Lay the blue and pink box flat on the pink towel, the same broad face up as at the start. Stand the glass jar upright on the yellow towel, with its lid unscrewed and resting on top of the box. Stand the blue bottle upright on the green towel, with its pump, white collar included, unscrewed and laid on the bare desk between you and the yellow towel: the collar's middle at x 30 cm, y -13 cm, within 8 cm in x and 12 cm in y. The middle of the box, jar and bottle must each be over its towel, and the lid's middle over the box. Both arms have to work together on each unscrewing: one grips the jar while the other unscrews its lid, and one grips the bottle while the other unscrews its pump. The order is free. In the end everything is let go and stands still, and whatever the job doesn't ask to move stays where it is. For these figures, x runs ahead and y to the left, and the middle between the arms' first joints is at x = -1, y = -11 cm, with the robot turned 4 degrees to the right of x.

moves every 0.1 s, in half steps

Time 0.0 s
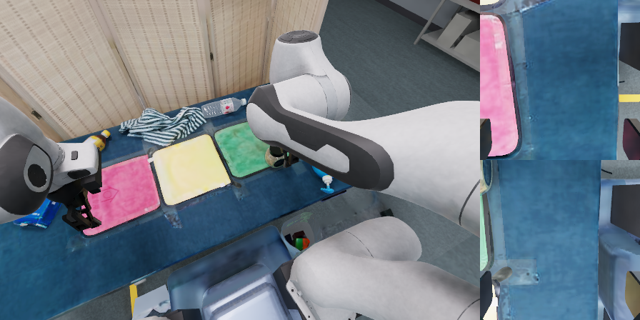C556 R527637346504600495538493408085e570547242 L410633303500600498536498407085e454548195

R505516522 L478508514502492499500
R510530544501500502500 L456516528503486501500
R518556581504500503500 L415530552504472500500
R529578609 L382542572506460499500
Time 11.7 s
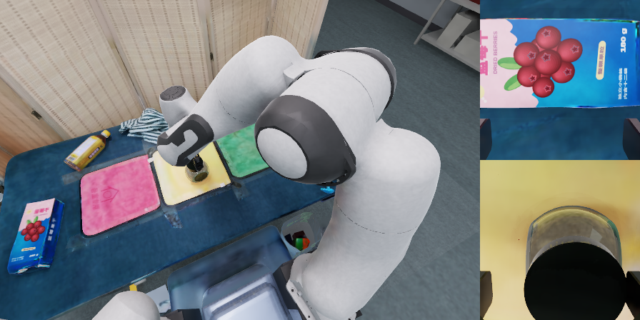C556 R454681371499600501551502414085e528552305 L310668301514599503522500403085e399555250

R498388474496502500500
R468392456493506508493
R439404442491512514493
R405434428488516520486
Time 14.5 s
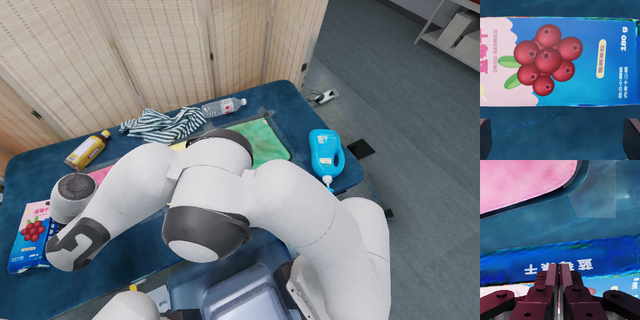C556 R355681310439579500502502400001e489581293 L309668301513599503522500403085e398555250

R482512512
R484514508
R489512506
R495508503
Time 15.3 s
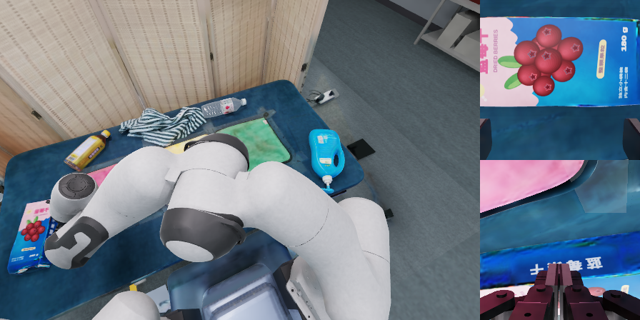C556 R352683312438579500500500400001e487584293 L309668301513599503523500403085e398555250

R505496497
R505498497
R505498497
R505496497
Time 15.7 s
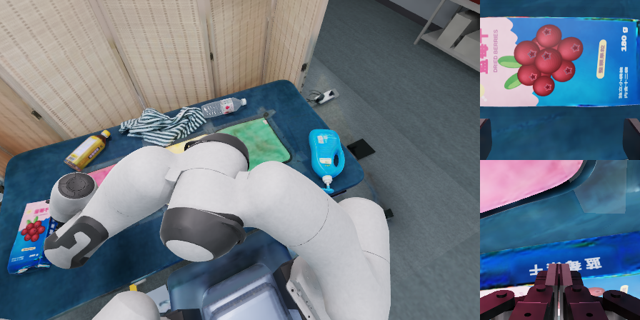C556 R352683312438579500500500400001e487584293 L309668301513599503523500403085e398555250

R505496497
R504498500
R504498500
R504498500
R504498500
R506498499
R506500499
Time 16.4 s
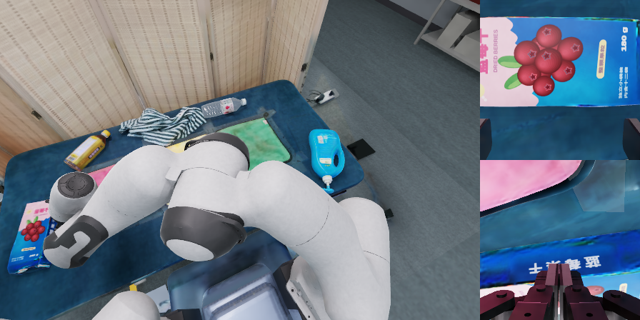C556 R352682312438579500500499400001e487584293 L309668301513599503523500403085e398555250

R504500500
hold
hold
hold
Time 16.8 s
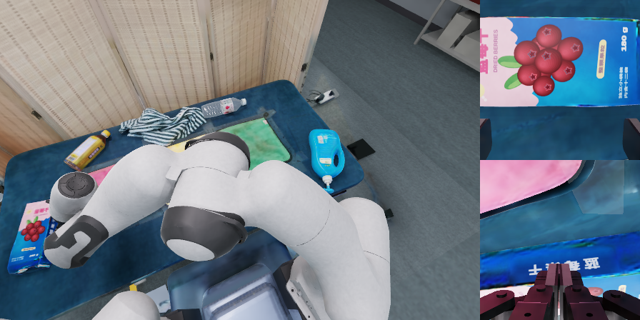C556 R353682312439579499500500400001e487584293 L309668301513599503523500403085e398555251

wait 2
L491524500
L482548500
L469576501
L456596503
L448608505
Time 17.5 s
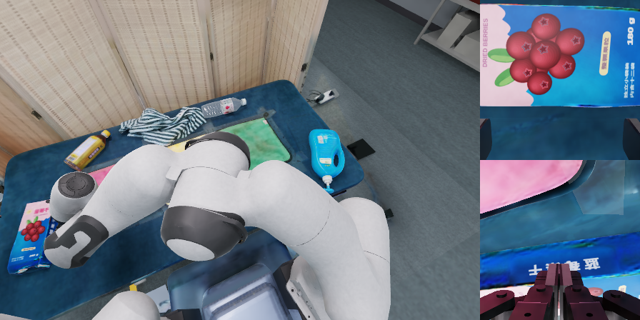C556 R353682312439579499501500400001e488584293 L307678300515599502524498403085e394559253

L445612507
R492520498 L451606506
R484538495 L458600506
R474560494 L469586505
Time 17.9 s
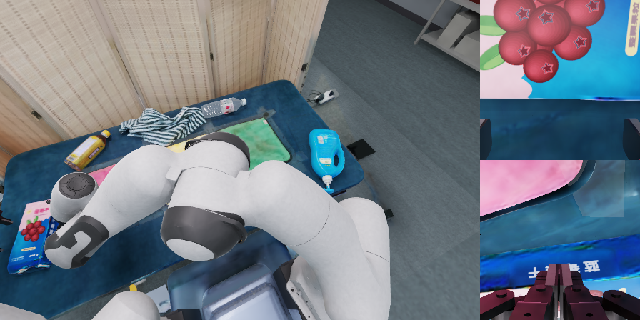C556 R353684311439579499501500400001e487585293 L303694300515599501525497403085e386568257

R464578492 L478576505504504503500
R448582492 L490560507504504503500
R434580492 L501548511505504504500
R431564494503502505499 L514530513506504503500
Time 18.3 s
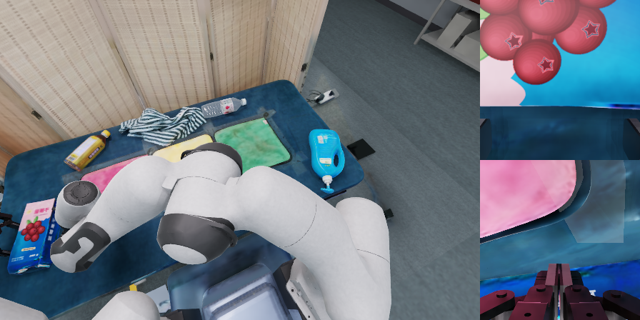C556 R350694310440580498501498400001e484592293 L302703300515599501525497403085e382573258

R432550496503502505499 L524514515506504503500
R436536495 L535504511505504504500
R439528496 L544500506505504504500
R442518497 L548496504504504503500
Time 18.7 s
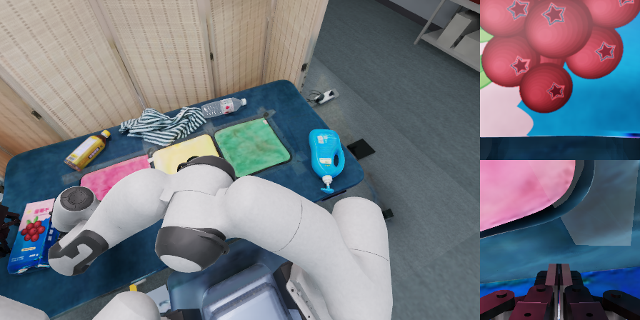C556 R344698309440580498502499400001e480600292 L306706302515599501524497403085e383573259

R442512497 L548490501
R445510495 L547486502
R446510492 L548486504
R451512492 L545488503
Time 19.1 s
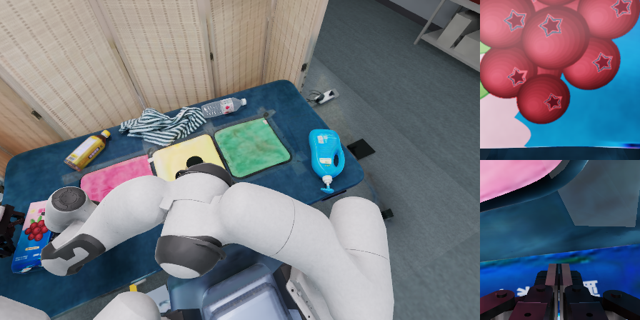C556 R340698308440580498502499400001e479605290 L309706303515599501523498403085e384571260

R453514493 L543488504
R460514494502504504499 L542490502
R464514492503504505499 L546492501
R466514491503506505499 L550494500
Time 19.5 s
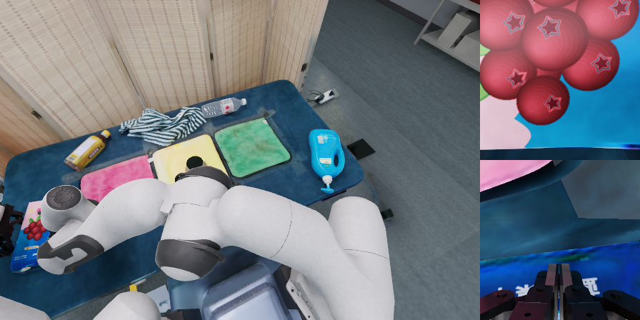C556 R338698308441580498503499400001e478607289 L308705303512599502523499403085e385570259

R468514490503506505499 L550494500
R469514489501506506499 L552496500
R469514489501506506499 L552496500
R470514491501506506499 L552496500
R469514489501506506499 L552496500
R469494489501506506499 L552478500
R472472490501504506499 L552460500
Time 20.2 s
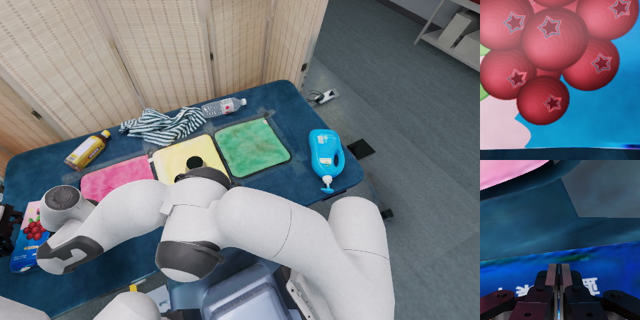C556 R338698309441581498502499400001e478607289 L308704303512599502523500403085e385570259

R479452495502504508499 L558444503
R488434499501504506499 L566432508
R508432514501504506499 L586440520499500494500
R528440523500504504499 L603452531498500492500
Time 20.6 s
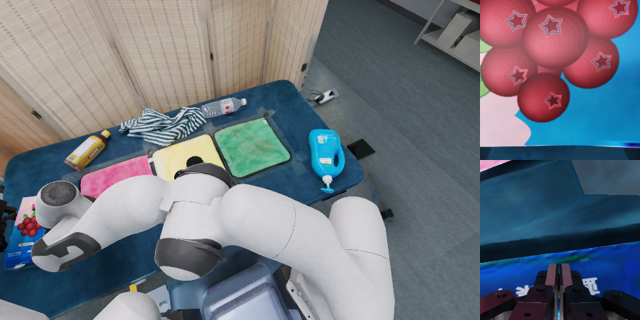C556 R338692311440580499501500400001e479603290 L308697305510599504524501403085e388566258

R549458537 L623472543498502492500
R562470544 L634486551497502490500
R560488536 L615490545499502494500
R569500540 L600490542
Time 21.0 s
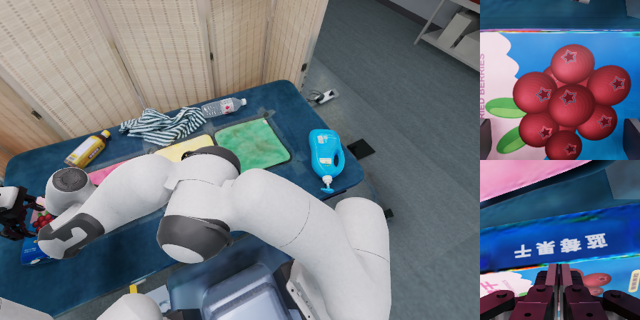C556 R345687318439579499500499400001e483594295 L323695315514599502523499403085e394562260

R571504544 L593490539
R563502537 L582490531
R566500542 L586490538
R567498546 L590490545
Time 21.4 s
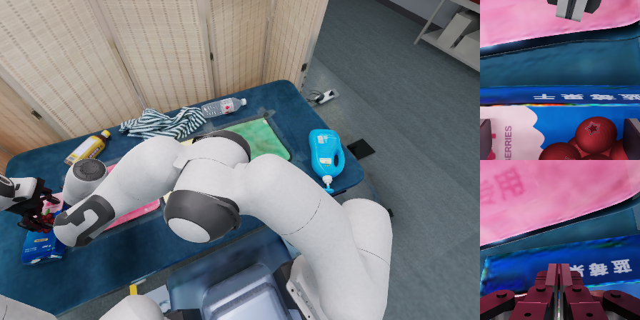C556 R354688325439579499501499400001e488589301 L334695322515599501523498403085e398560262

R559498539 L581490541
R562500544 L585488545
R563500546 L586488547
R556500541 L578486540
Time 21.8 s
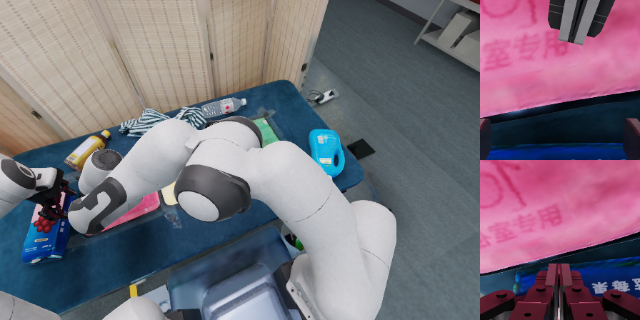C556 R362688333439579499501499400001e493585308 L346695330516599501522497403085e402559265

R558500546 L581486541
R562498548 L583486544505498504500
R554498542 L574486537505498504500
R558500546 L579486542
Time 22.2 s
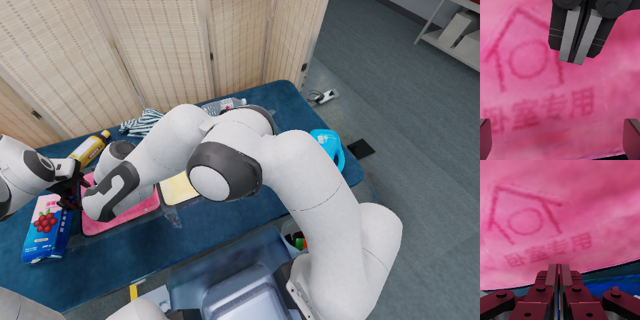C556 R369688339439579498501499400001e497582313 L355695337516599501523498403085e405558266

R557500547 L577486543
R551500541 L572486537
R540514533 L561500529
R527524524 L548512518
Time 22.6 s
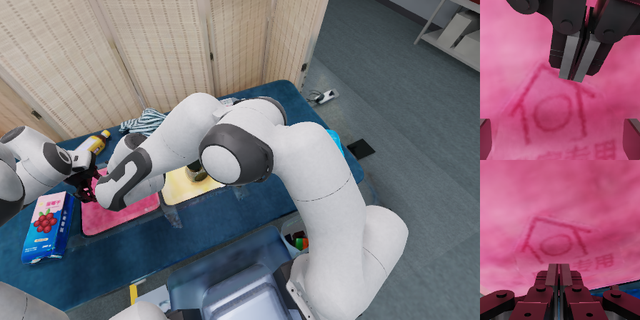C556 R378689347440580498501499400001e503580319 L366694345515599501523498403085e409558269

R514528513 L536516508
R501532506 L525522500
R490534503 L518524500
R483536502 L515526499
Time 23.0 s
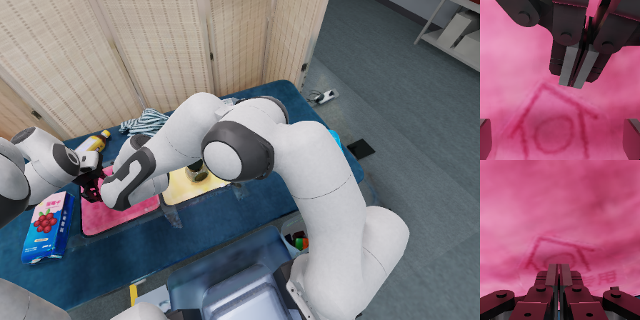C556 R380692347440580498501499400001e503581320 L369697346515599501523498403085e409558270

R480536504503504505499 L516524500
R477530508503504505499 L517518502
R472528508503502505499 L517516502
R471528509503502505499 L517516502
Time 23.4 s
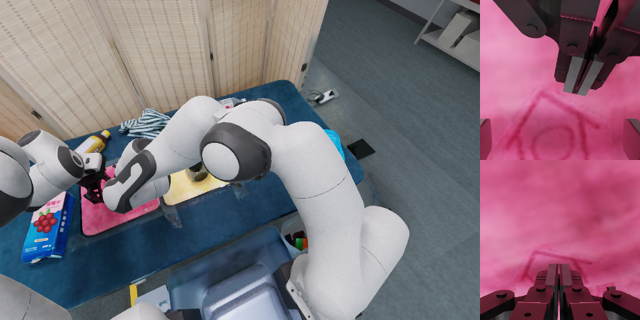C556 R380696346440580498501498400001e503583321 L371700346515599501523498403085e409559271

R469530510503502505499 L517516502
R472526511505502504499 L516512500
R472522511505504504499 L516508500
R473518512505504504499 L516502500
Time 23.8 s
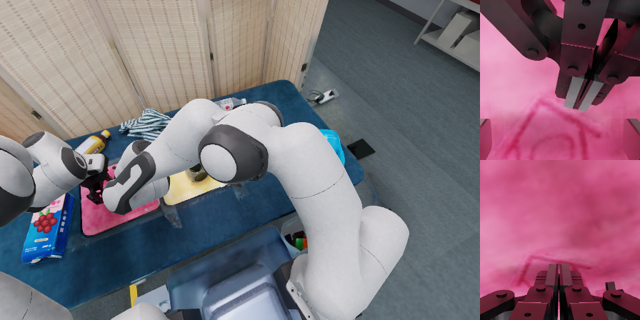C556 R379697346440580497502498400001e502585321 L372701346515599501523498403085e409560272

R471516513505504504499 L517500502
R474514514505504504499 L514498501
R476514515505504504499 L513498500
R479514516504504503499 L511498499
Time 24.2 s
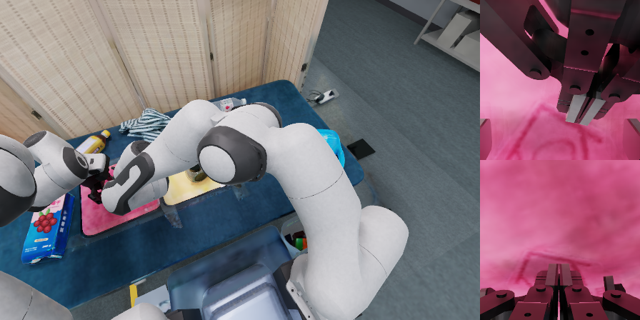C556 R378697346440580498502498400001e501586321 L372701347515599501523498403085e409560272

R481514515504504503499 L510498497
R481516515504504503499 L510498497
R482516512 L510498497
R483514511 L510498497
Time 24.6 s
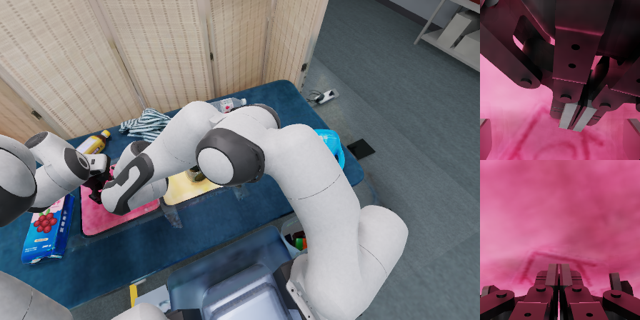C556 R377698347439580499501499400001e500587321 L373702347514599502523499403085e409560272

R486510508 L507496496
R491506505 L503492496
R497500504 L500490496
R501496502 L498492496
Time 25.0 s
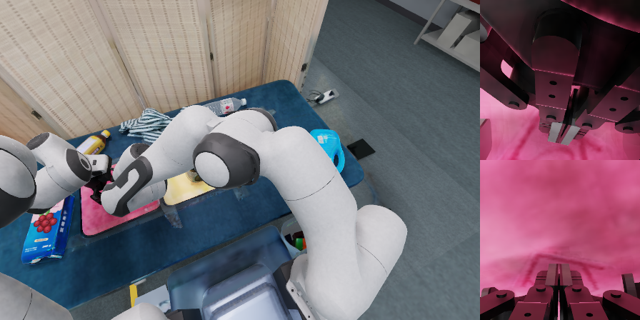C556 R376700348439579500500500400001e499589321 L374701347514599503523500403085e409559272

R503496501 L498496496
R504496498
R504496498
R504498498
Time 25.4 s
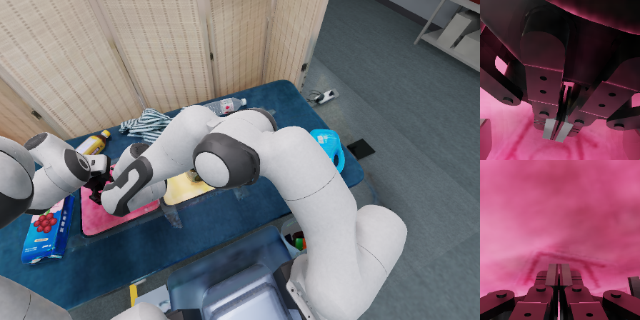C556 R375700348438579500500500400001e499589321 L374701346514599503524500403085e410559271

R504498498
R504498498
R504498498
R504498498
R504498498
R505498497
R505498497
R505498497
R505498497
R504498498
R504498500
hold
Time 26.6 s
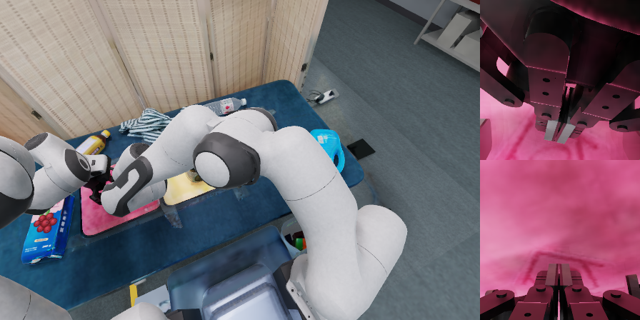C556 R376699347439579500500500400001e499589320 L374701346514599503524500403085e410559271

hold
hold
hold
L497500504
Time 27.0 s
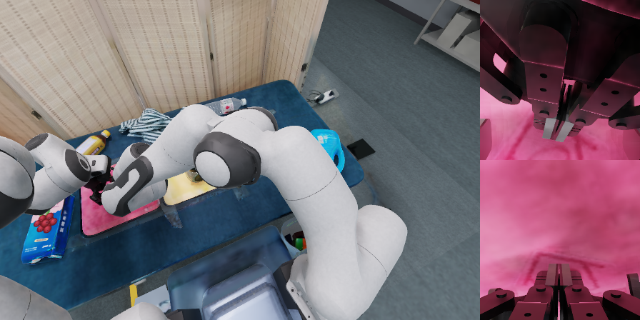C556 R376699348439579500500500400001e499588321 L374701346514599503524500403085e409559271

L497500504
L497498504
L497500504
hold
hold
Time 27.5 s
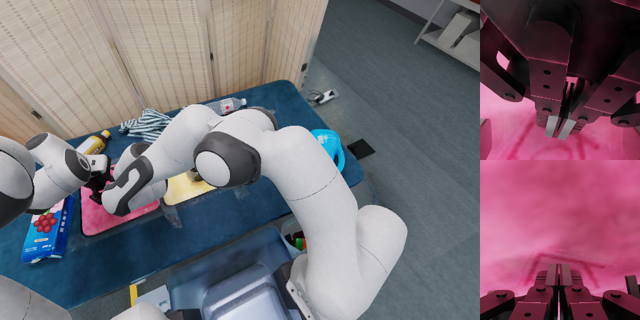C556 R376699348439579500500500400001e499588321 L374701347514599503524500403085e409559271

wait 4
L481484490
L460472480
L440456468
L427442457
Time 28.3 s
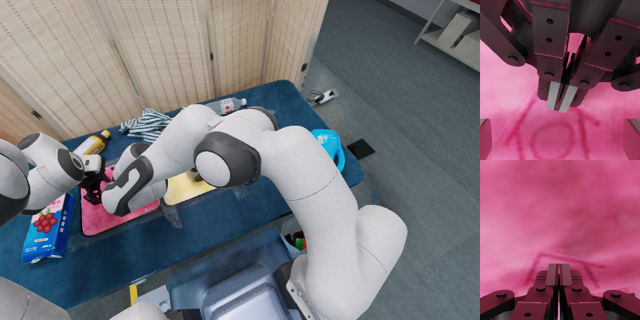C556 R376699348439579500500500400001e499588321 L368699345514599503523500403085e408559270

L422426447
L422414439
R484488483 L418402428
R472474469 L415394421
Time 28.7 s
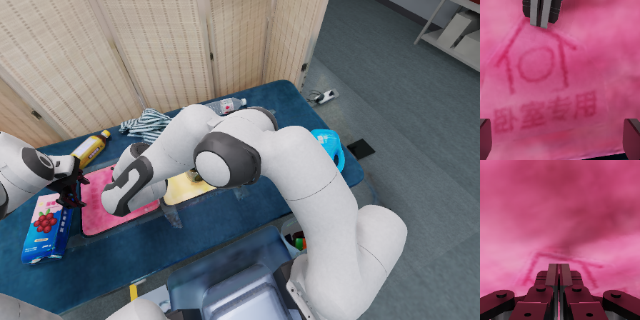C556 R376699347439579500500500400001e499588320 L354689337514599503524500403085e407555264

R458466450 L408396413
R445462439 L403402411
R437472429502502495499 L396418408
R434484422502502490499 L392432408497502499500
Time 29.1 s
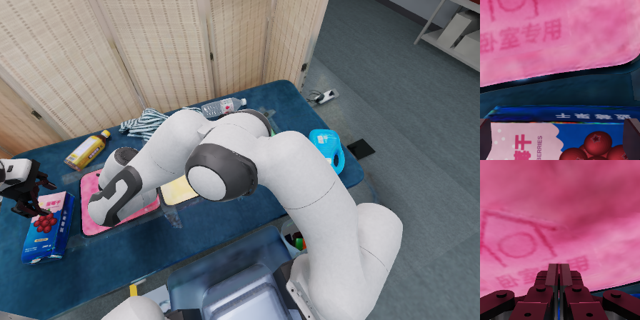C556 R369694337440580498501499400001e495586313 L338676325514599504524501403085e407552256

R428494416502504487499 L388450408
R423498412502504487499 L384462410496504500500
R419504412503504489499 L399474425
R417508413503504489499 L413484440
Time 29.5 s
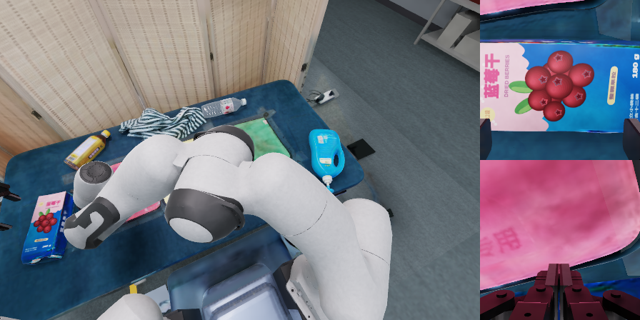C556 R360693321446584499501499400001e488586299 L321669311514599504523501403085e404552253

R423522437502504492499 L446494467
R430540458503504496499 L472500486
R441552484 L491502496
R448560500
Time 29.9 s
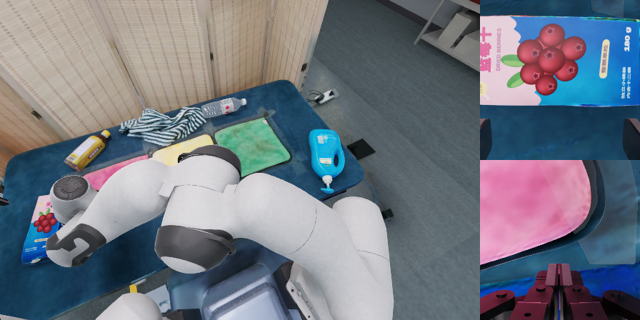C556 R353696312450586499500499400001e483591291 L316669308514599504523500403085e401554253

R459548508
R466532509
R472516506
R476508502
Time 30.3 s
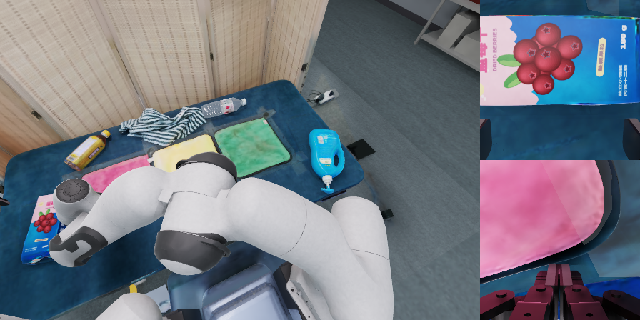C556 R351700314450586499499499400001e481597291 L316668308514599502521499402085e401554253

R479506500
R483506498
R488506499
R494504501
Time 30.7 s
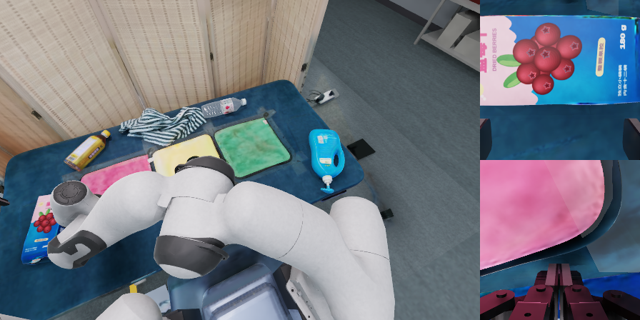C556 R349701313449586500499500400001e480599290 L316668308514599502521499402085e401554253

R497502504
R500498504
R502496504
hold
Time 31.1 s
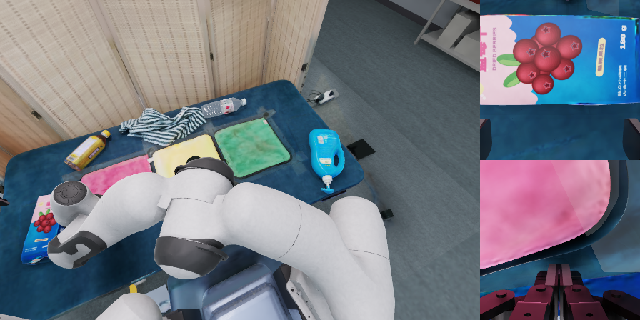C556 R348701314449586501499500400001e480600290 L316668308514599502522499402085e401554253

hold
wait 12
R504500498
hold
hold
